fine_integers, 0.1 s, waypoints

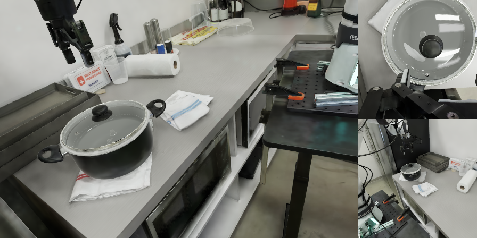R 615 330 303, 0 1 -100, -97 25 1, 84. Camera 117 720 476, 45 -71 -55, -89 -43 -17
61522,33004,30253,-19262,24801,127,8440

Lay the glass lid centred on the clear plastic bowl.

done
